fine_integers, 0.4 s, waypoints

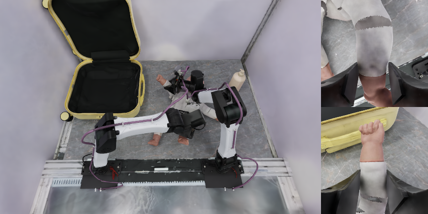R 451 -39 113, 42 90 -15, 91 -42 -1, 42. L 149 -119 129, 43 -29 -86, -43 -90 9, 46. Camera -181 -8 937, 50 1 -86, 0 -100 -1
45120,-3882,11328,-16542,-10473,-14213,4167,14922,-11921,12861,27843,-5991,7308,4621

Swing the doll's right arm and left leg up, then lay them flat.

44035,-6466,13948,-14858,-9648,-15918,2642,19051,-13505,13997,27848,-6188,7460,2934
